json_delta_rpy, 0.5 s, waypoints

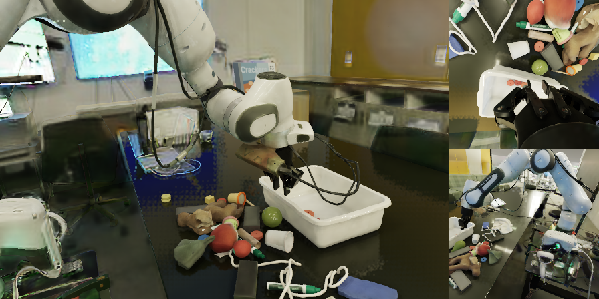R 709 235 156, 22 22 -95, -32 94 14, 34. Camera 268 -431 528, 36 89 -30, 92 -39 -7

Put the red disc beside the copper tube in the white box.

{"arm": {"position": {"x": -68.5, "y": 22.9, "z": -63.3}, "rotation": {"roll": -12.1, "pitch": 11.0, "yaw": 32.0}}}
